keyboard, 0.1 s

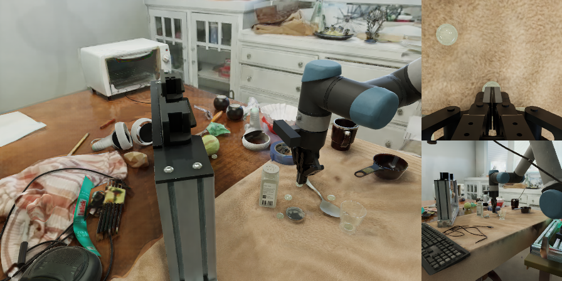R 234 470 604, 0 100 0, -24 0 97, 1. Camera 498, -1 51 86, 100 2 0

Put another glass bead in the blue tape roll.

> a1 r1 x1
